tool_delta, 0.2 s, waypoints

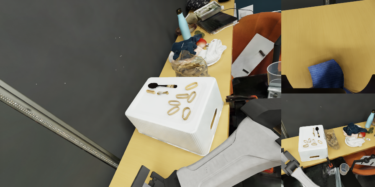R -214 567 114, -59 71 38, 56 3 83, 49. Camera 582, -32 58 75, 88 48 0

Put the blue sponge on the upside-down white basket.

R544518463499500500458
